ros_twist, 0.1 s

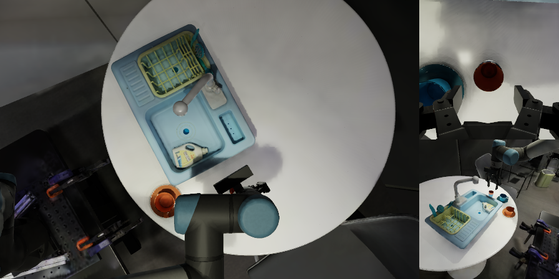R 600 -218 110, -1 4 -100, 100 -3 -1, 58. Camera 583 -101 995, 3 6 -100, 84 -54 -1

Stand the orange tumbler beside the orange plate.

twist: {linear: {x: -0.003, y: -0.007, z: -0.001}, angular: {x: 0.07, y: 0.00, z: 0.01}}
gripper: {position: 0.058}
